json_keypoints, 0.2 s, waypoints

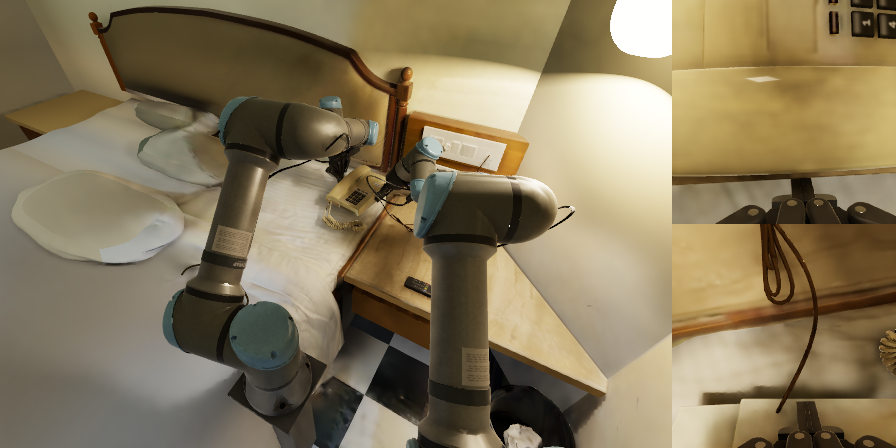R 706 305 296, 8 49 -87, -98 18 1, 0. L 738 478 294, -4 -17 -99, -98 18 1, 0. Camera -206 -9 1044, 65 35 -68, 47 -88 0
{"right": {"points": [697.2, 246.7, 400.0, 716.1, 303.3, 295.4, 696.4, 306.8, 295.7]}, "left": {"points": [742.5, 498.5, 411.9, 727.8, 480.2, 293.8, 747.9, 476.6, 293.6]}}

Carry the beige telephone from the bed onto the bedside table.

{"right": {"points": [691.2, 233.4, 404.6, 711.7, 290.1, 300.4, 692.0, 293.9, 300.5]}, "left": {"points": [740.0, 480.2, 415.9, 726.7, 461.7, 297.6, 746.3, 457.9, 297.7]}}
